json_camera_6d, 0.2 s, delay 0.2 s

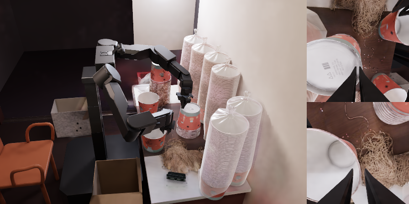R 78 192 1746, -2 72 70, 98 17 -15, 24. L 195 33 1838, -10 91 40, -98 -2 -18, 5. Camera 1277, 0 -83 -56
{"right": {"position": [0.078, 0.192, 1.746], "rotation": [0.220, -0.679, 0.700, 0.975, 0.165, -0.146], "gripper": 0.024}, "left": {"position": [0.195, 0.033, 1.838], "rotation": [0.158, 0.408, -0.899, -0.983, -0.023, -0.183], "gripper": 0.005}}

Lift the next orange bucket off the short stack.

{"right": {"position": [0.078, 0.183, 1.737], "rotation": [0.221, -0.681, 0.699, 0.975, 0.164, -0.148], "gripper": 0.024}, "left": {"position": [0.195, 0.029, 1.836], "rotation": [0.158, 0.408, -0.899, -0.983, -0.023, -0.183], "gripper": 0.000}}
